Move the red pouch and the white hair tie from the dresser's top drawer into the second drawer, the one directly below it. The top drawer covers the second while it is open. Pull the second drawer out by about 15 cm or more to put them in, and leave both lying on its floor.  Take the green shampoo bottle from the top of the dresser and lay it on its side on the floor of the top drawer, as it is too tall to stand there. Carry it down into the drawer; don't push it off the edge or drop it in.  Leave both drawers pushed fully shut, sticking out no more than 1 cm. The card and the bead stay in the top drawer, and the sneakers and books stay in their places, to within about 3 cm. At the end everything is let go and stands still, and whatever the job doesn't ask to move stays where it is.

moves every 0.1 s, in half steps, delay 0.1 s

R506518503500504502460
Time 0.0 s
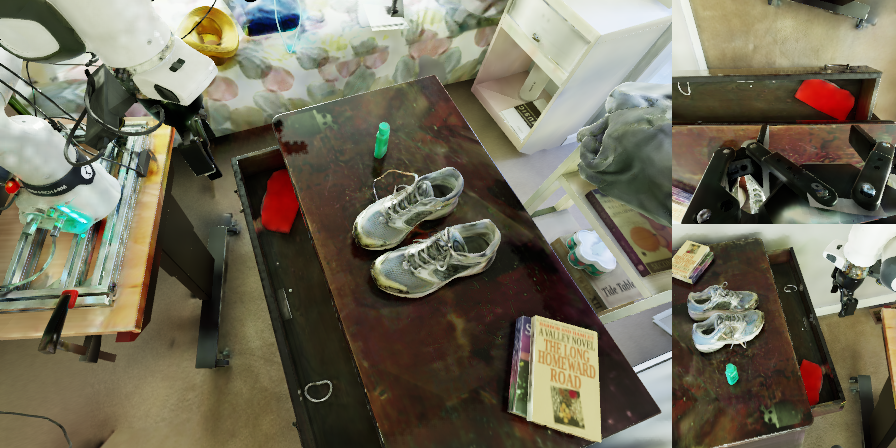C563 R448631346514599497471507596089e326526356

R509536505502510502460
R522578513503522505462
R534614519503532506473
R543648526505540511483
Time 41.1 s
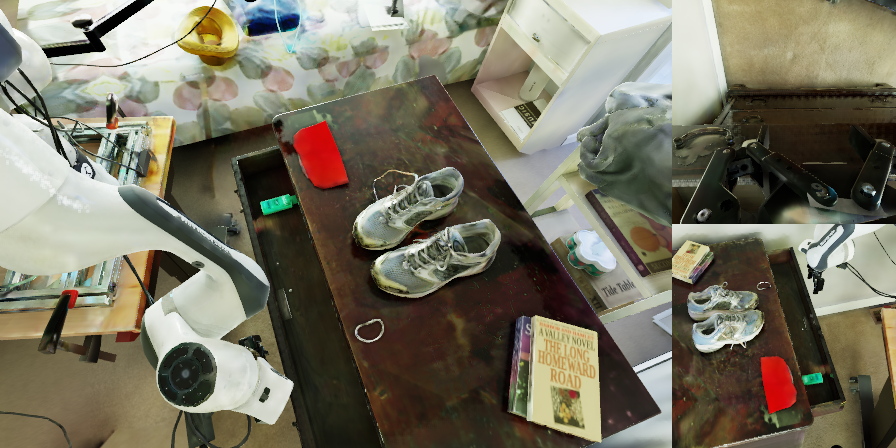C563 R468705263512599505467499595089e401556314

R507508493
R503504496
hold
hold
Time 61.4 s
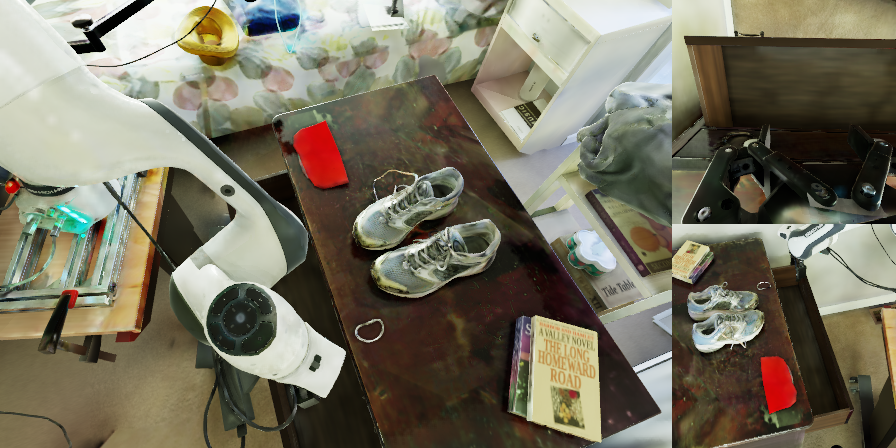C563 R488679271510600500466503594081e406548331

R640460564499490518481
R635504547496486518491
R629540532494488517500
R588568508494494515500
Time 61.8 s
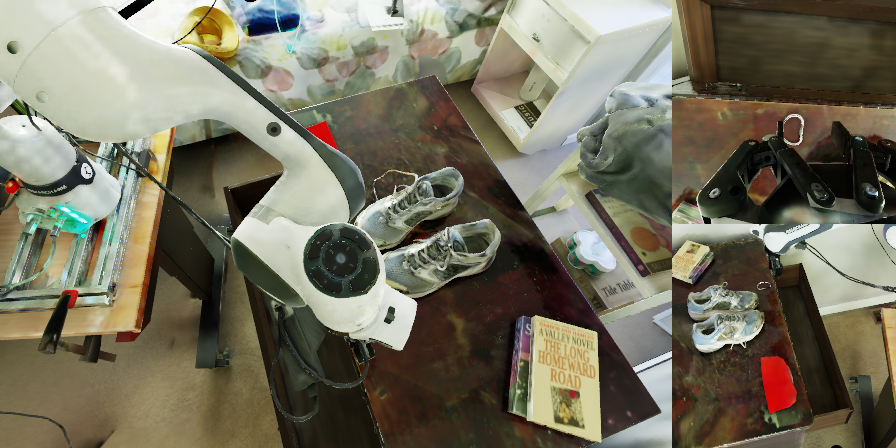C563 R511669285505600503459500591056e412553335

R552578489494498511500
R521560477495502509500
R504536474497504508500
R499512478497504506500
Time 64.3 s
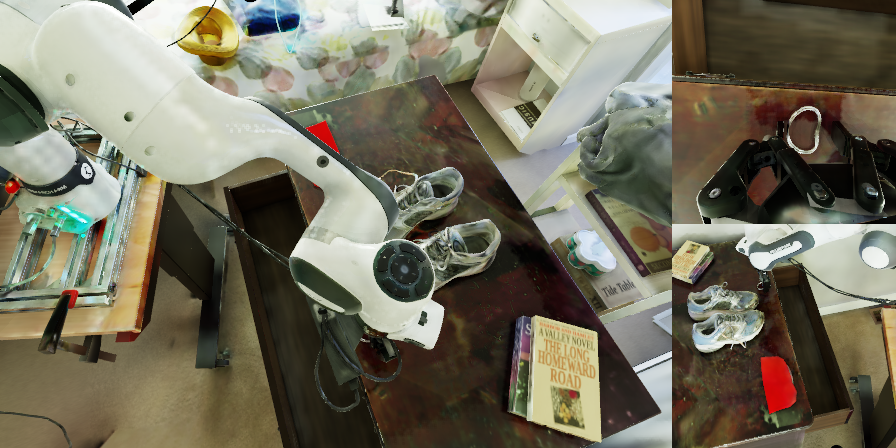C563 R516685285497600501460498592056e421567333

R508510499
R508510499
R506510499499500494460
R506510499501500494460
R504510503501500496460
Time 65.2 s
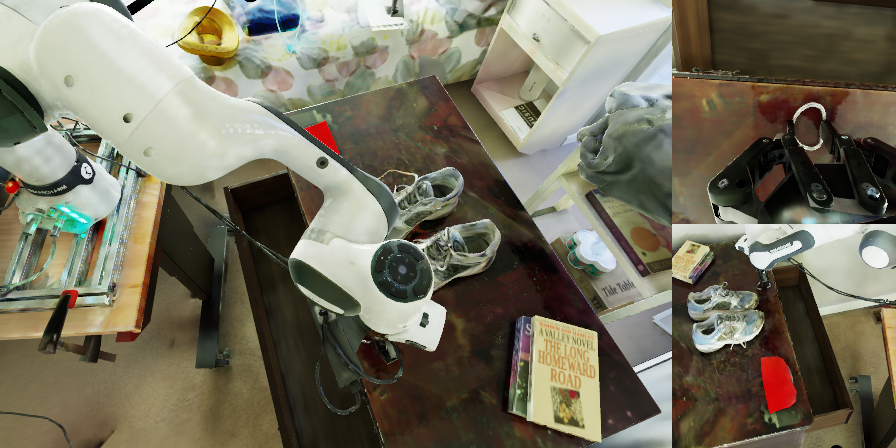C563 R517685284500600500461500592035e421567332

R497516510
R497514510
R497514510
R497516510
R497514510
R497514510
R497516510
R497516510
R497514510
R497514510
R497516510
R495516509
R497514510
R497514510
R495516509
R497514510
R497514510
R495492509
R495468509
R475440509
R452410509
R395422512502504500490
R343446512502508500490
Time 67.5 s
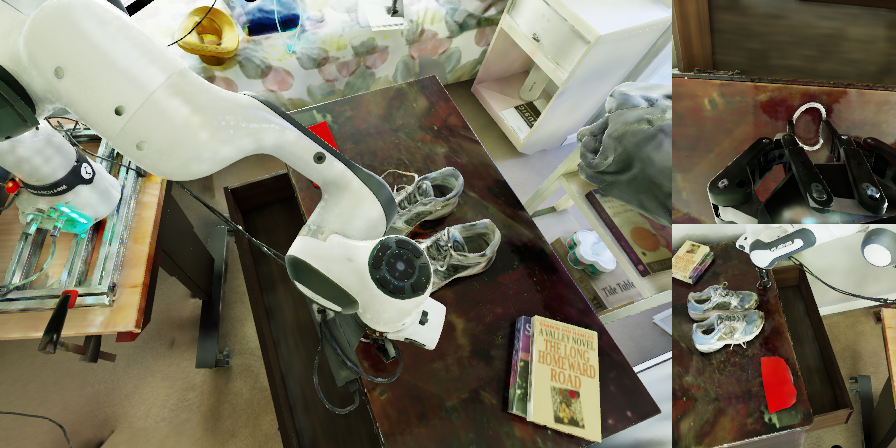C563 R515680284500600500461500592034e418562333

R302484513502510500490
R283514518502510500490
R300554532
R324582546
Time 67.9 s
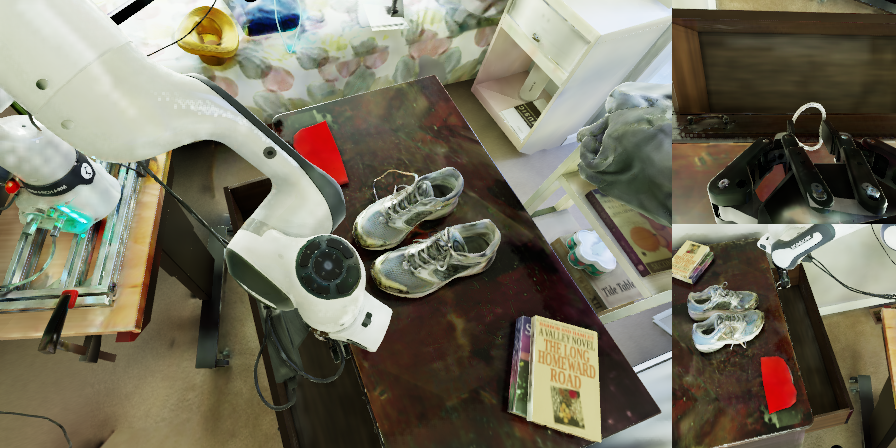C563 R490684285499600501467499595034e410551334

R375614559
R416638563
R455650558
R477662549
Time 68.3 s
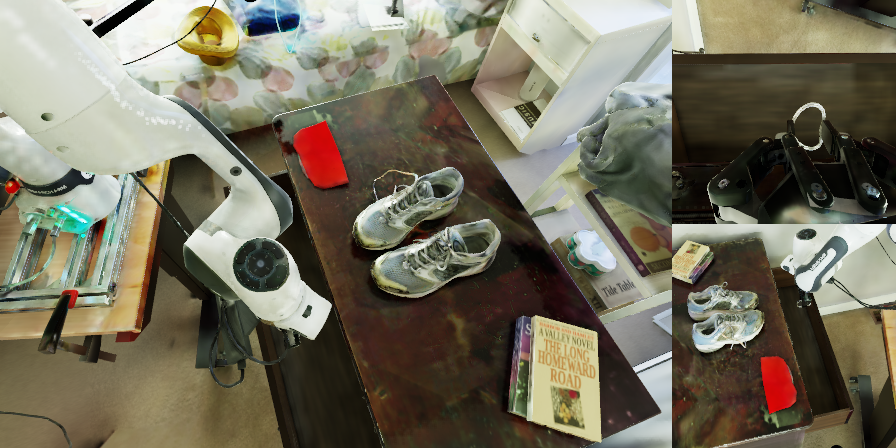C563 R473704294499600501468499595034e410552333

R492664527
R503664510
R513660492
R521658483
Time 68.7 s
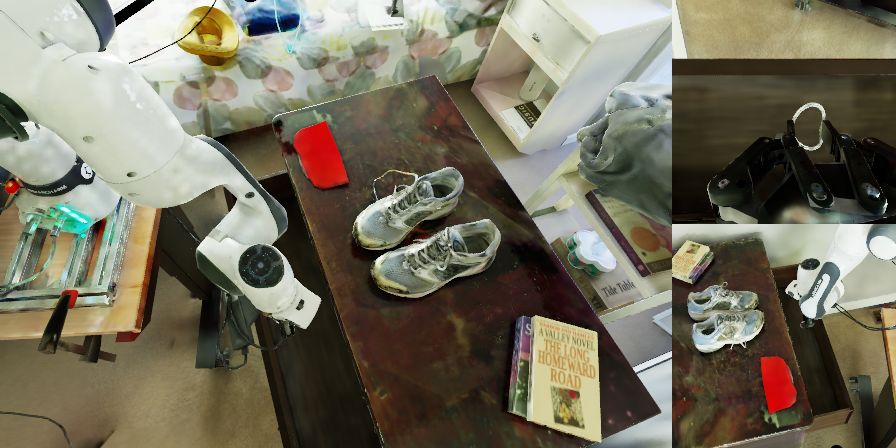C563 R469726301498600501468498595034e418564331

R525640477
R528622476
R527596478
R527576478
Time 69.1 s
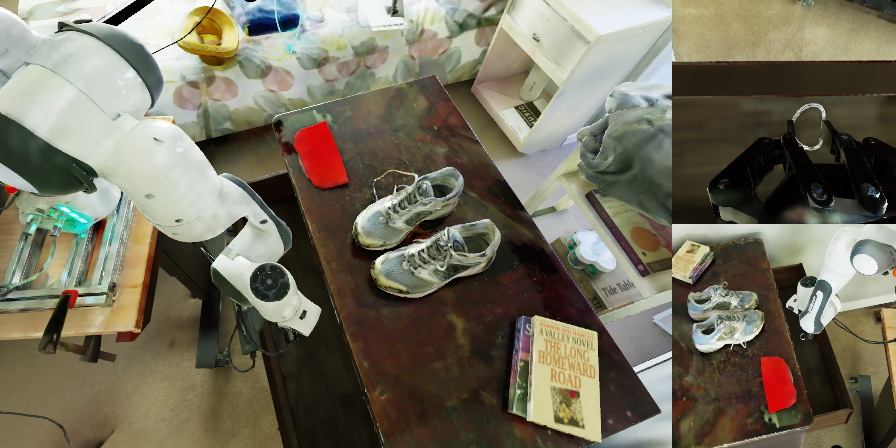C563 R468749301498600501468498595034e425583327

R527558480
R525548479
R523530481
R521516481
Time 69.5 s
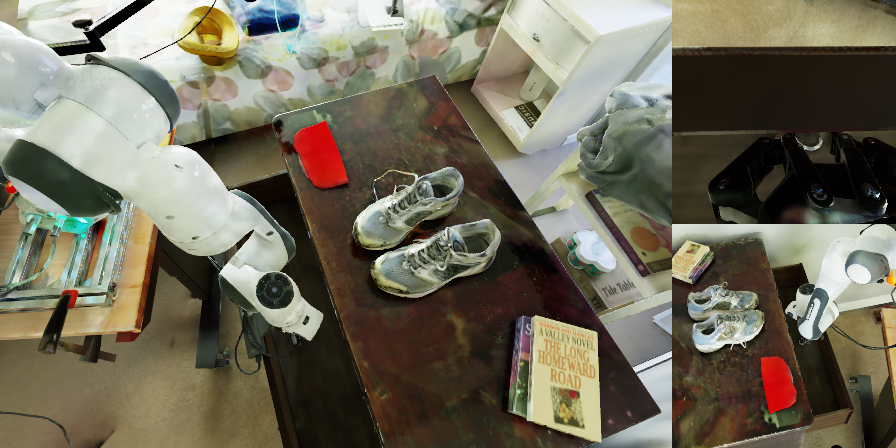C563 R469757300498600501468498595034e426592326

R521504483
R518496484
R516494484498498498517
R514494486498498498517
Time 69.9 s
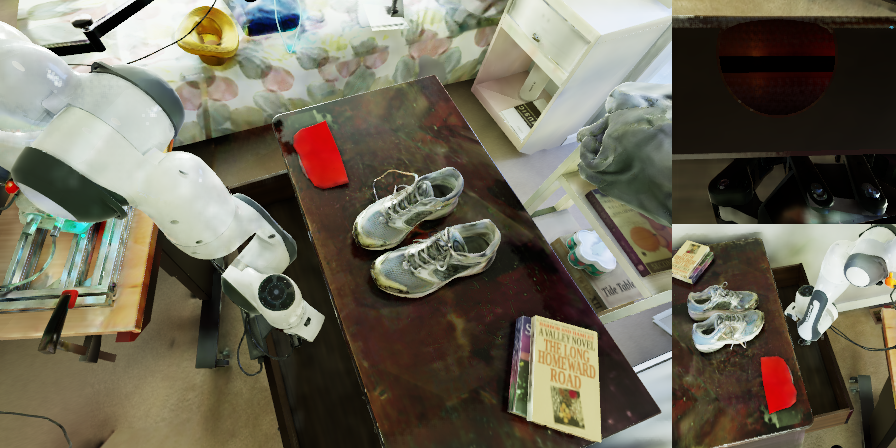C563 R470759300499600501468499595034e427594326

R512494488500498498517
R505496491500498500510
R501498494
hold
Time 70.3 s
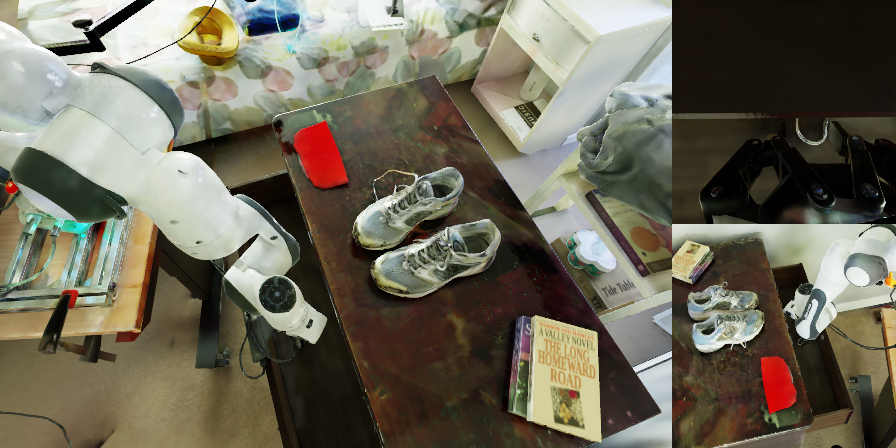C563 R472758298501600501467500595052e426594326

R496502501
R496502501
R496502501
hold
hold
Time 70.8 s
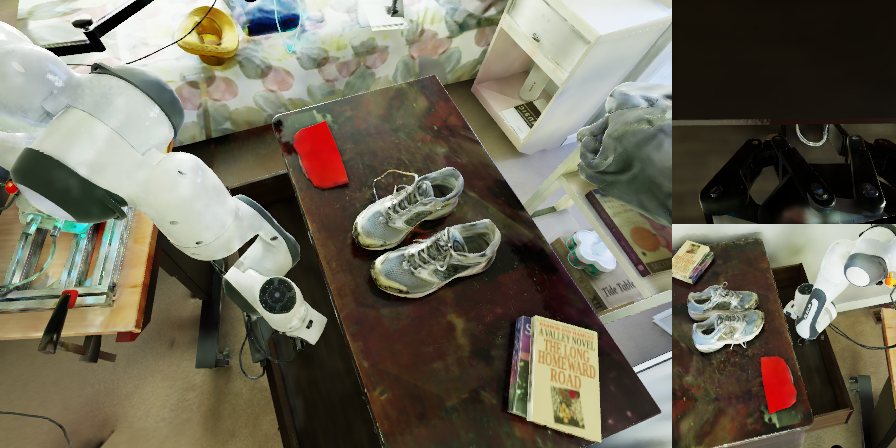C563 R472758298500600501467499595051e426594325

hold
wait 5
R500476502
R500454502
R499400506
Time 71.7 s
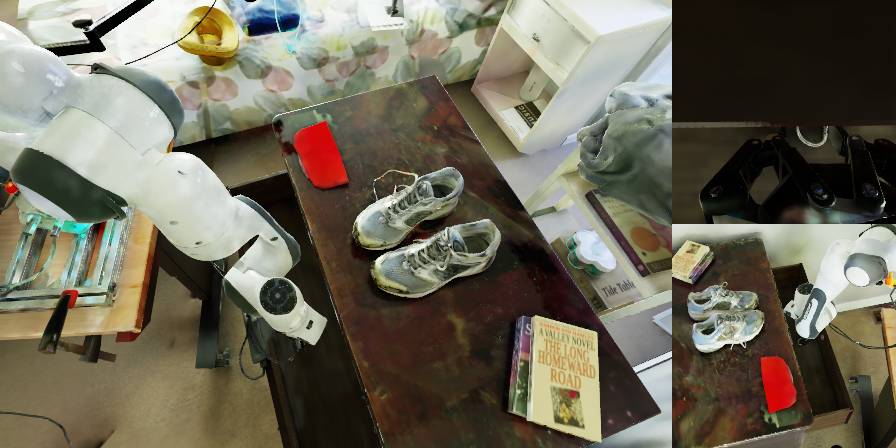C563 R472758298500600501467499595051e426591326

R494352511
R485308520
R476280527
R468270544
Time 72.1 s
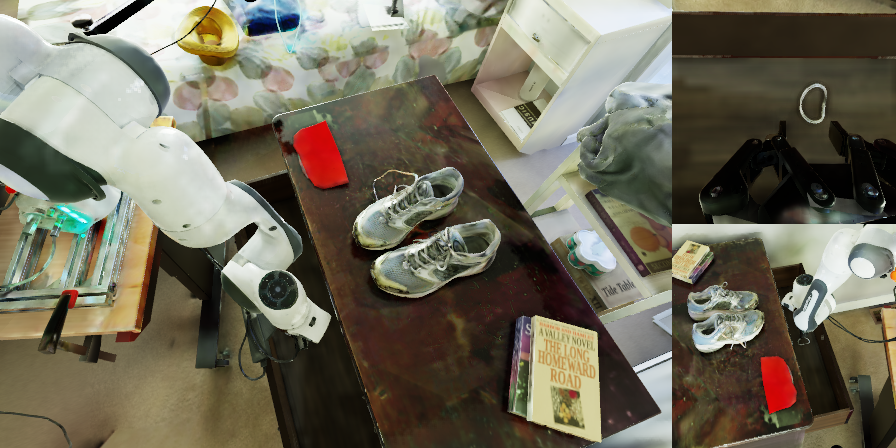C563 R475739297501600500467500594051e423578329

R460270557
R455278576
R453288588
R452294596
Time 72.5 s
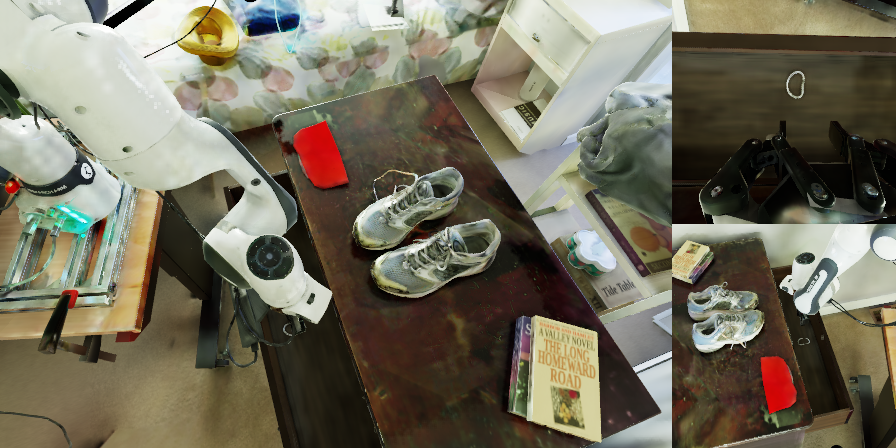C563 R475709304500600501466499594051e413553338

R452298598
R460310601
R467322606
R488364613
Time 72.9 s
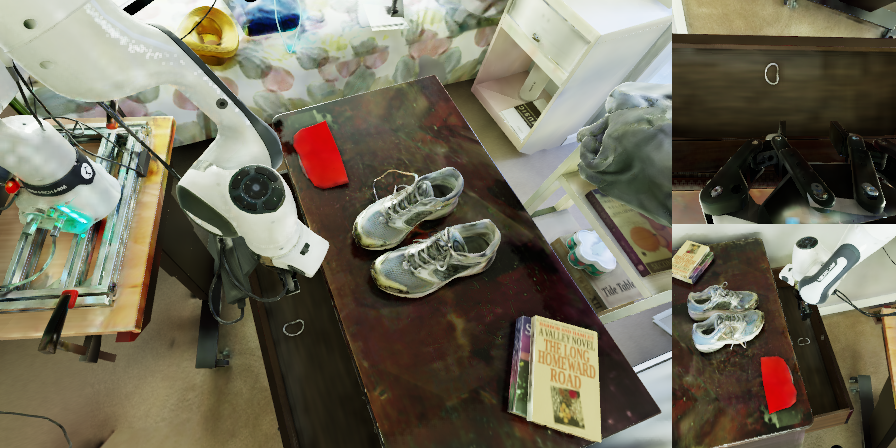C563 R474682318500600502466498594051e398536348

R506402618496504499500
R526450617496506499500
R542484617494506501500
R553506612494506501500
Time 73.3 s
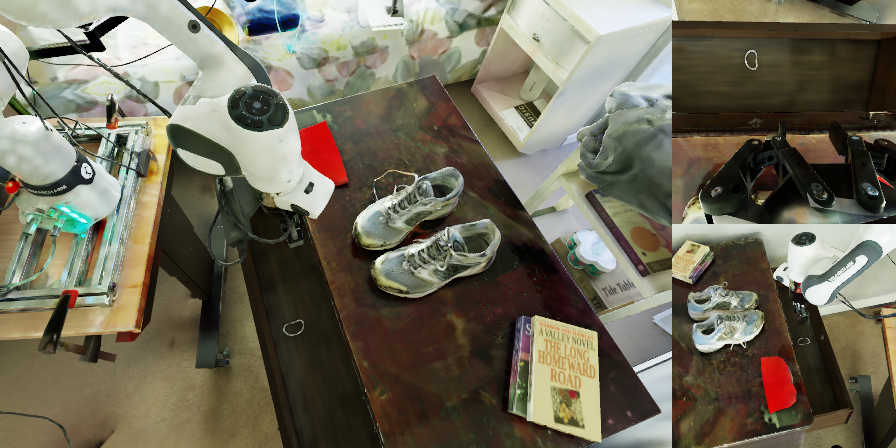C563 R478670337500600503468497595051e390530355

R566516608494506501500
R576522606496506501500
R580526604496506501500
R581526600494506501500
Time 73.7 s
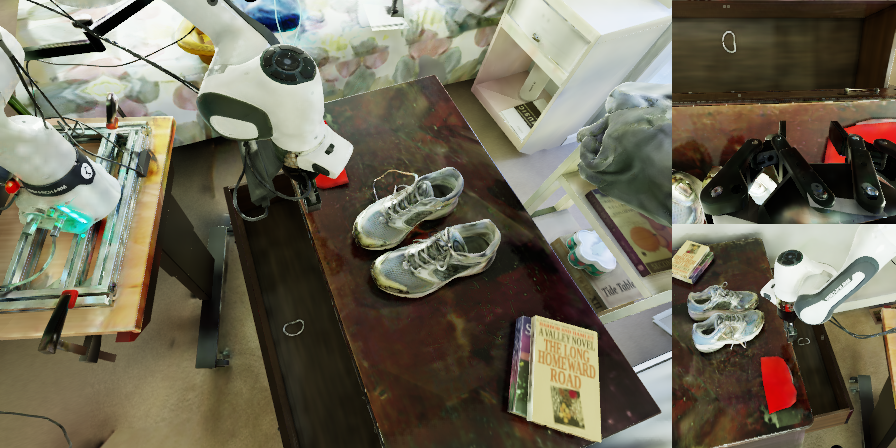C563 R487672355501600503469497595051e395533359

R579526596494506501500
R566522576494504501500
R555516556494504501500
R537510525494504501500
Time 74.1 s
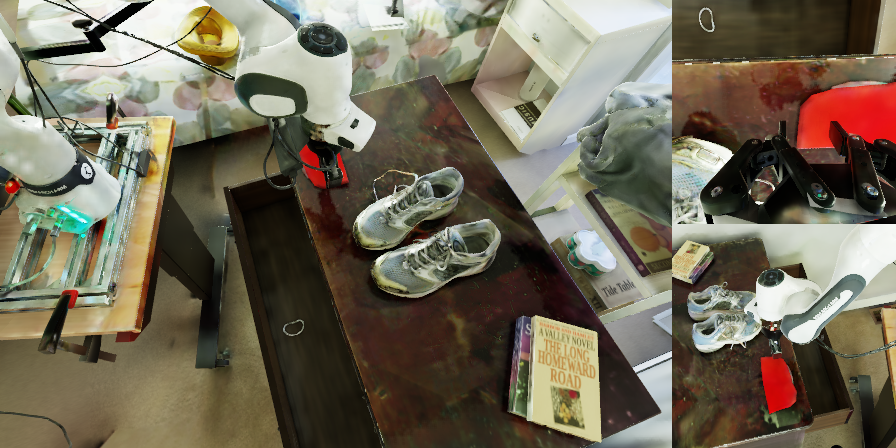C563 R496675369500600503470497595051e401537363

R523506505494504501500
R513502496
R507500493
R503500492
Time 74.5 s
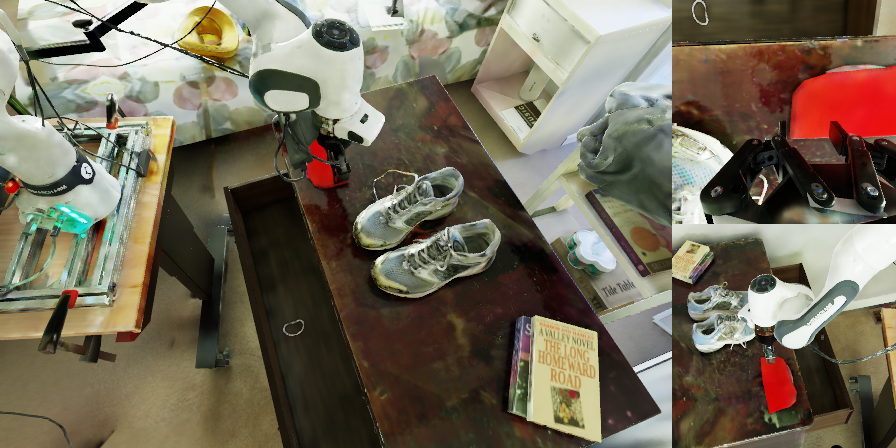C563 R499676372500600503471497596051e404539364

R503500492
R503500494
hold
hold
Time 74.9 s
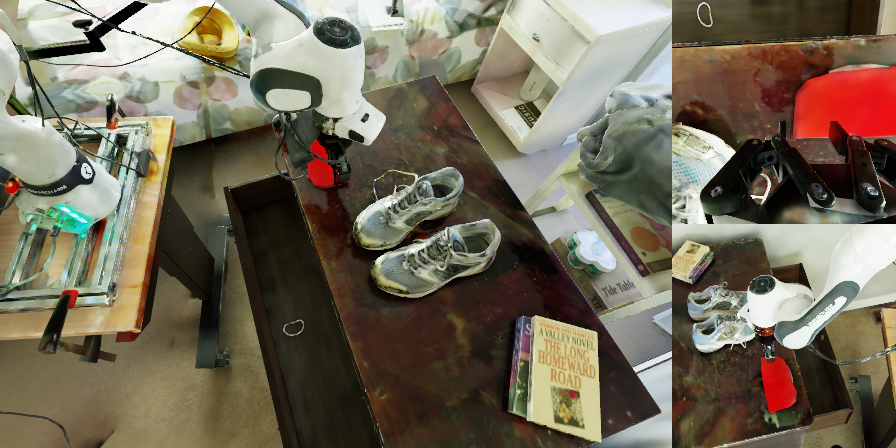C563 R499676371500600500472500596051e404539364

hold
hold
hold
hold
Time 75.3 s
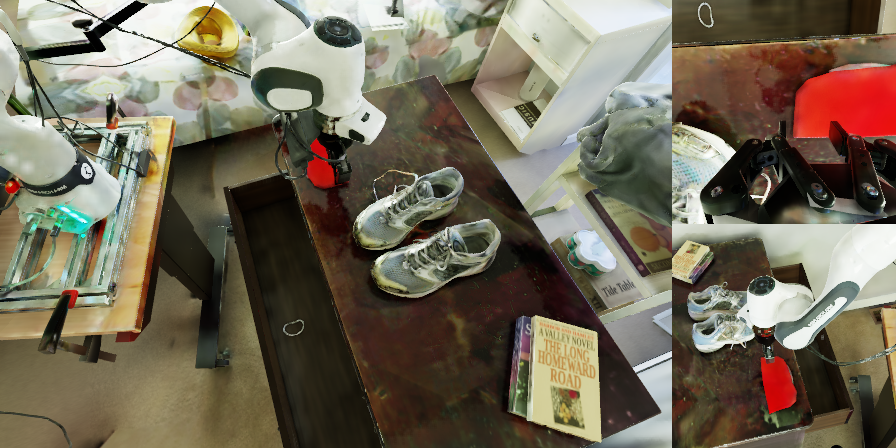C563 R500676371500600500472500596051e404540364

hold
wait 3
R498512500
R498524498
R500536498
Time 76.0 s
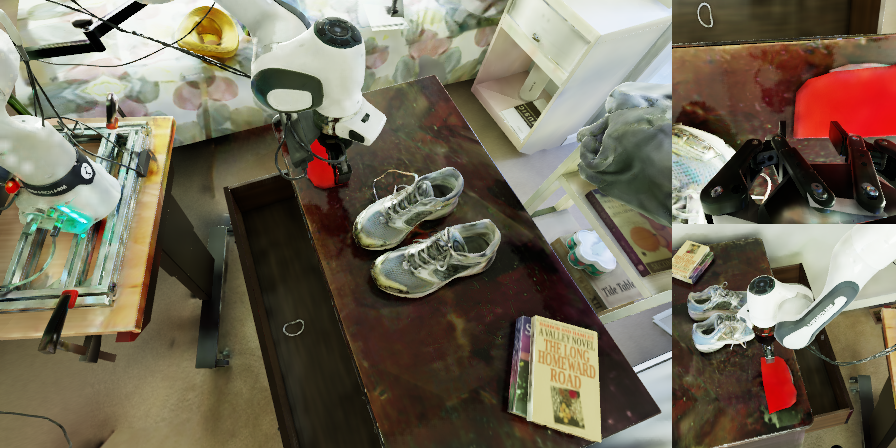C563 R499676371499600500472500596051e405540364

R502544498
R506546499
R510546499503498494500
R512532500501498494500
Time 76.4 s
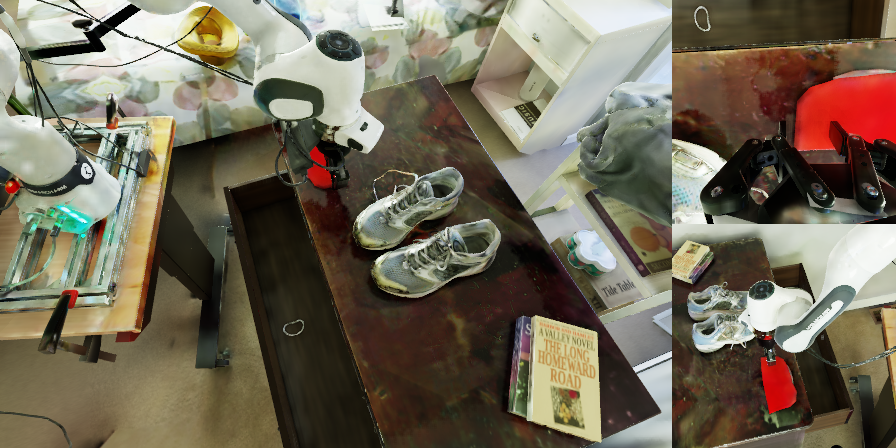C563 R498682370498600500473499596051e407542364

R512518500501498494500
R512508500501498494500
R510506499501498494500
R508508499501498494460
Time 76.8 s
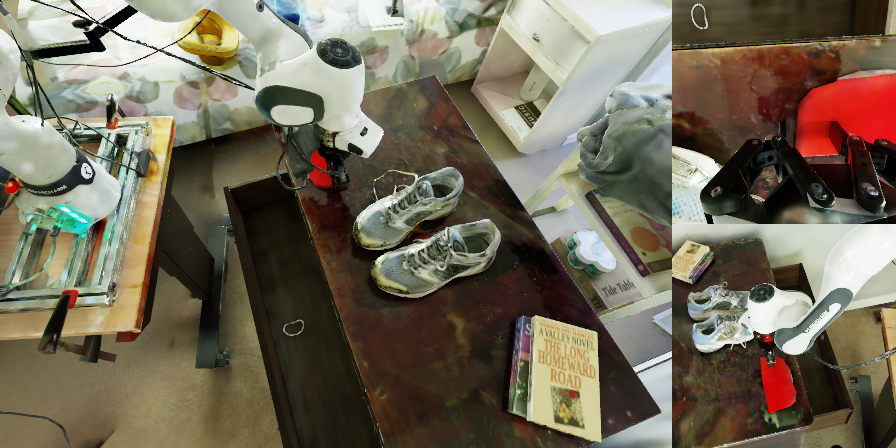C563 R499684370498600500473499596052e409543364

R506508499501498496460
R500508498500498498460
R497510494500500500462
R491514495500498500472
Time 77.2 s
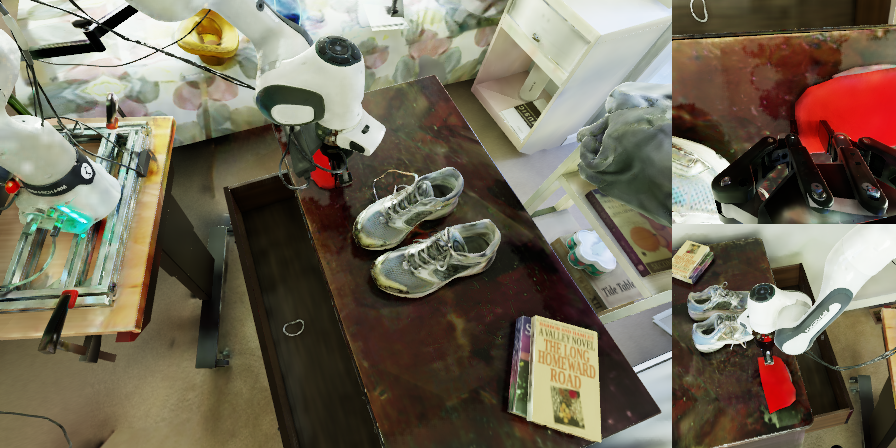C563 R501683370501600501473500596018e409543364

R488514502500498502482
R487514508500498502491
R487512508500498502491
R487512508500498502491
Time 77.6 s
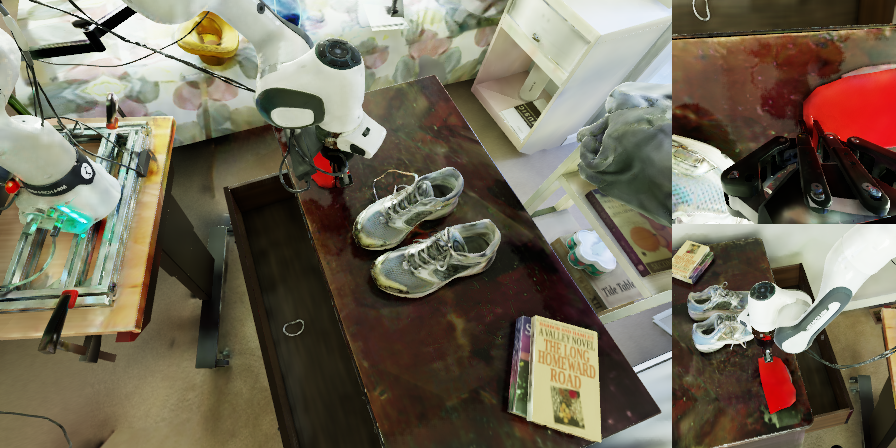C563 R501683369501600501472500596009e409543363

R487512508
R487512508
R487512508
R487512508
R487512508
R487512508
R487512508
R487512508
R487512508
R487512508
R487512508
R487512508
R487512508
R487512508
R487512508
R487510508
R487510508
R486488510
R484466512
R481424518
R479384523
R461344531500502502491
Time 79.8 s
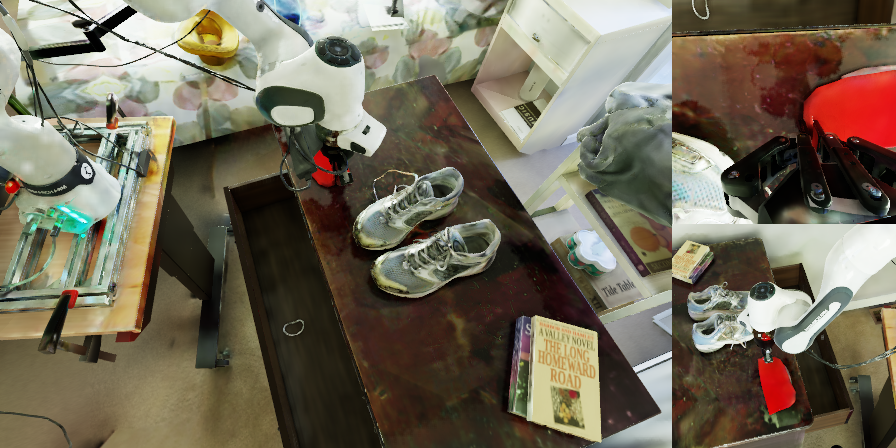C563 R501680371501600501471499596009e406541364

R446318539
R418304551500508502491
R394300562499512504491
R360320565497514504491
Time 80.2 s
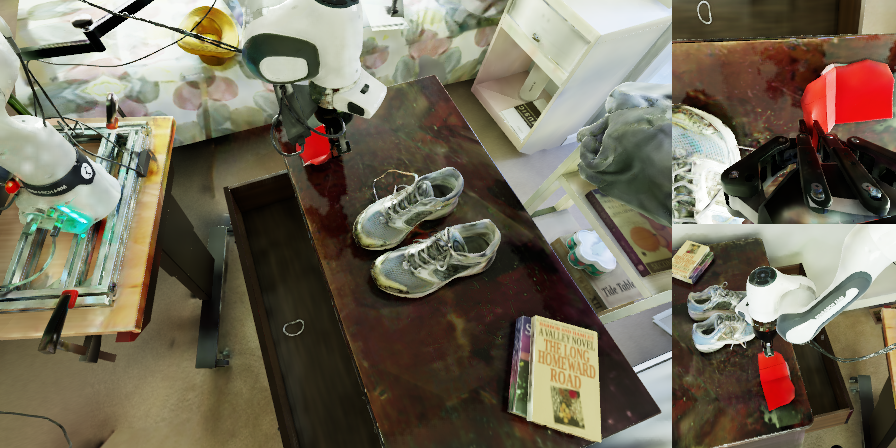C563 R497657378501600502472499596009e393532364

R333340565498514502491
R304410545498510502491
R284470526498508500491
R285542506498508500491
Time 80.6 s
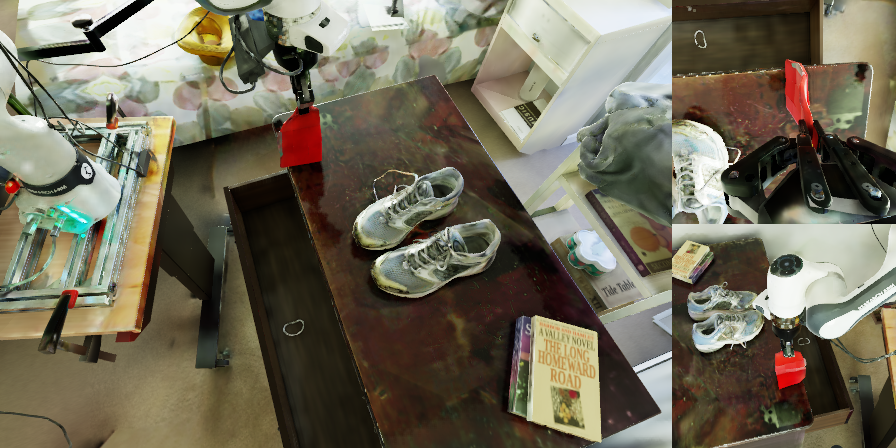C563 R476641387500600501474499597009e372524364

R296586498500508498491
R339624498503508496491
R375646501503508496491
R421660503503508496491
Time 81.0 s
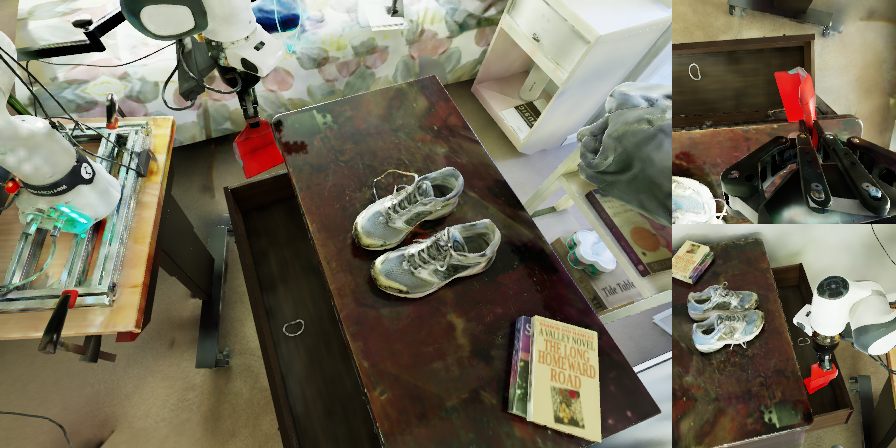C563 R451659387500600499474501597009e363522364

R457670504504508499491
R485680504502508500491
R502688500502506502491
R515674478502506502491e696586530
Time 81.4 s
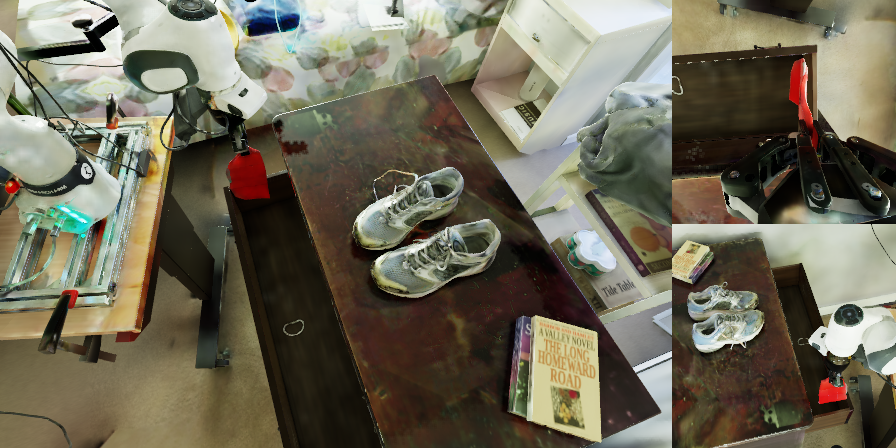C563 R444684387501600500474500597009e379527366

R529658454502508502491e677594521
R547626422
R558600401
R562586390
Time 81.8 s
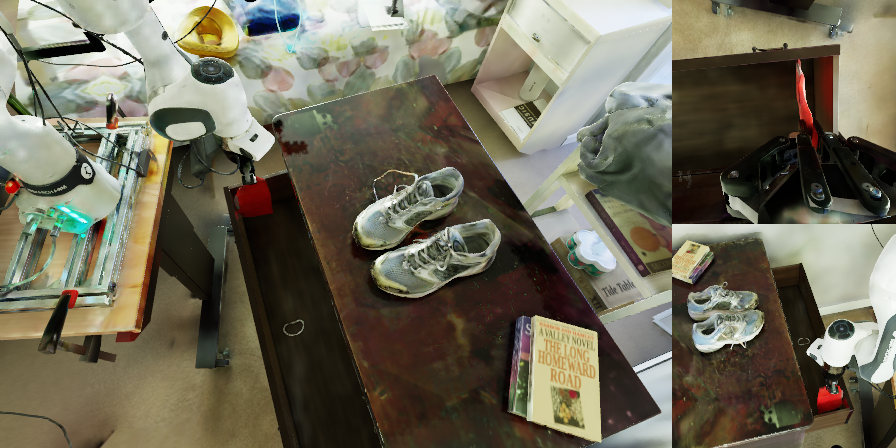C563 R446705380499600501477498597009e402538366

R563582382
R561590379
R559600379
R557610385
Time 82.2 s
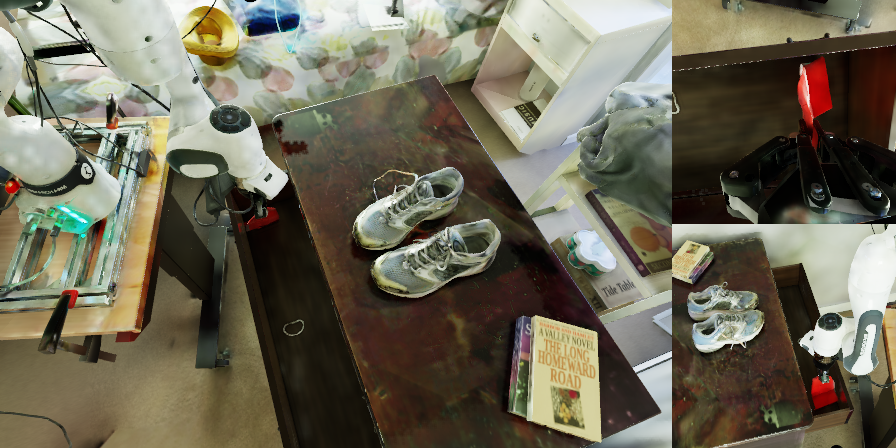C563 R452718363500600501478498598009e415550358

R554616390
R551618398
R550618404
R549610410
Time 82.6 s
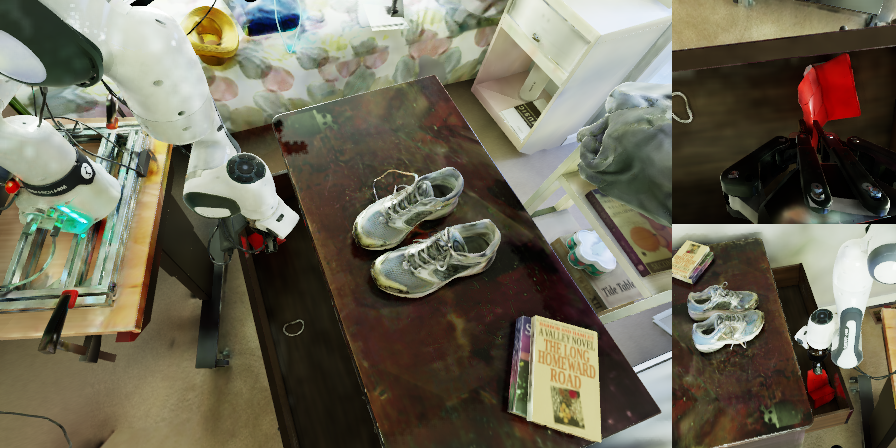C563 R457734349499600502478498598009e424565348

R551600412
R548578416
R548558418
R546538418
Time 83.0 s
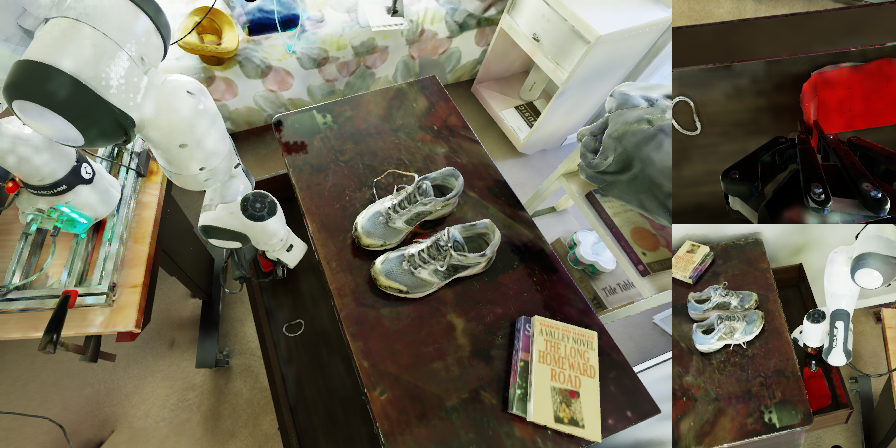C563 R461748338500600502478498598009e428579340

R544524415
R537516422
R532510430
R525504451
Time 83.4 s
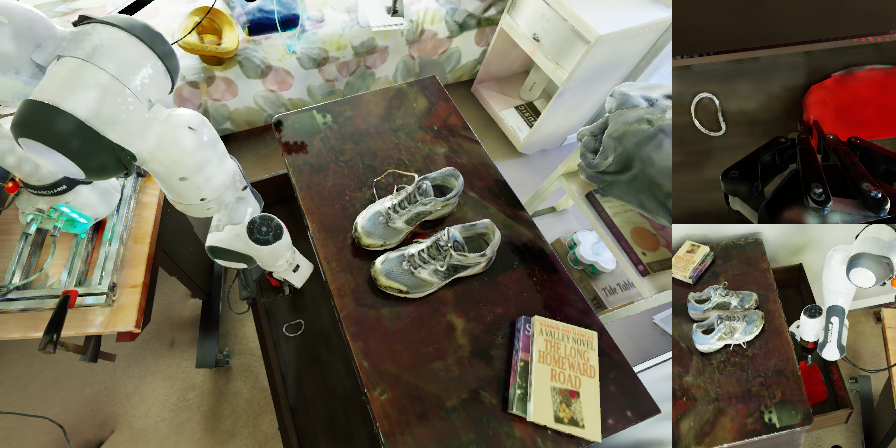C563 R466753328502600501478499598009e428584334

R518498470
R514494486499498504536
R509492491499498504536
R509490493499498504535
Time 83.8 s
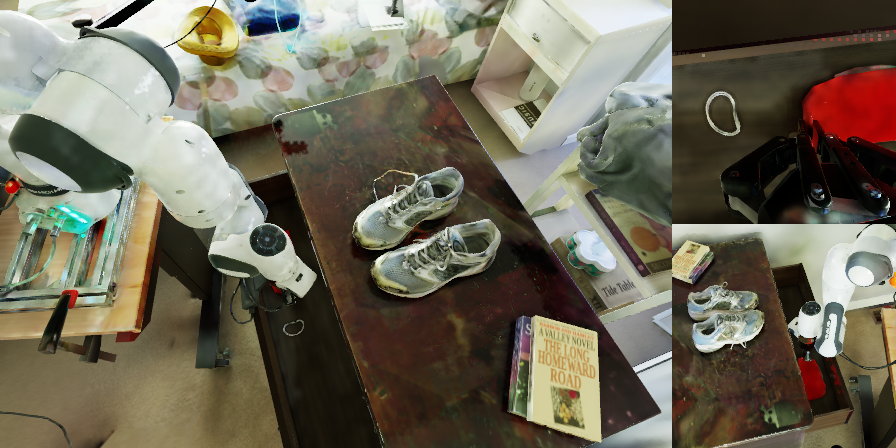C563 R467754325502600501478499598019e428586332

R508490489499498504525
R508488489500498502515
R503490492500500502506
R501490496
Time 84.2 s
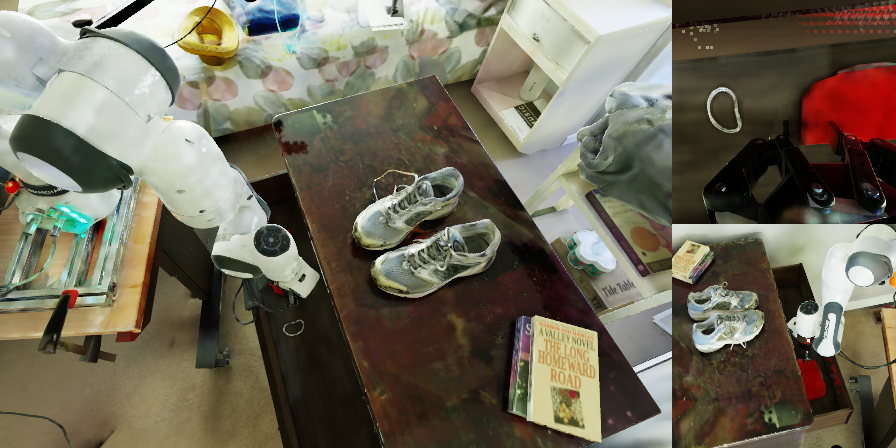C563 R468754324501600501477499597045e428586332

R498490498
R498492500
R498494502
R495496503
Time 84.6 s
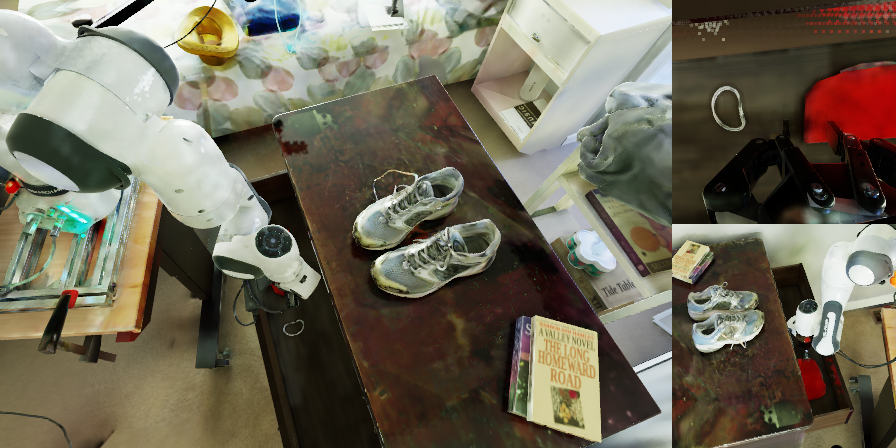C563 R468753324500600501478499597045e428586332

R494498503
R494498503
R496498501
hold
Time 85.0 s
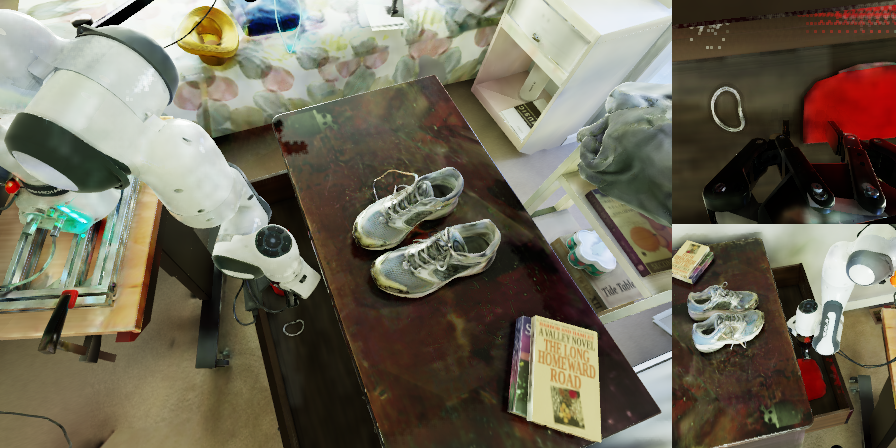C563 R468753324500600501478499597045e428585332

hold
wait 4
R506484487
R510466471
R517434452
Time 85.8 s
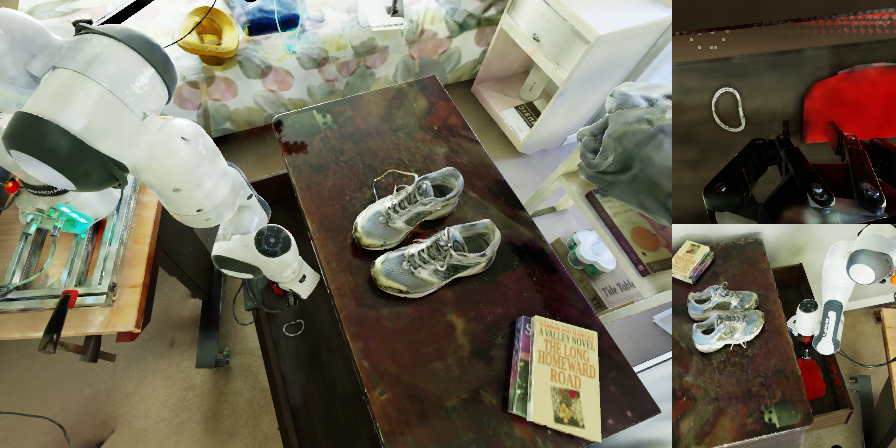C563 R469751323500600501478499598045e426583331

R517406440
R514366445
R508338455
R488326454500498502488
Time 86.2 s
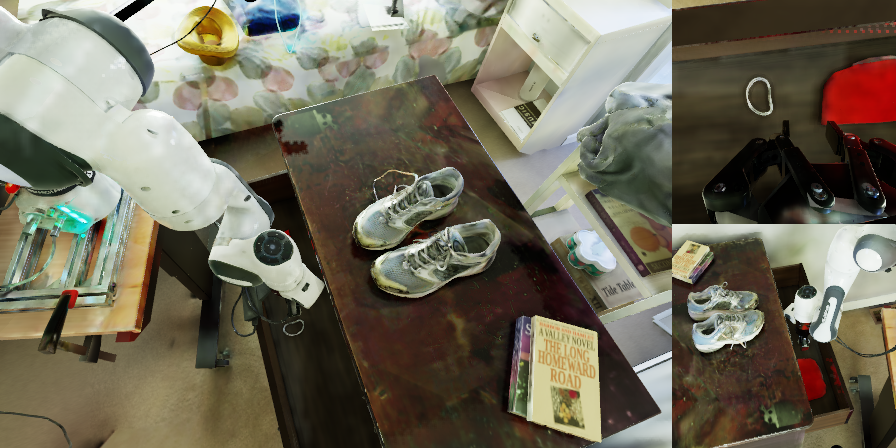C563 R473737314501600501478499598045e420572327

R469324447500496502488
R429368417500492500490
R396412391502488500500
R375458369502486498500
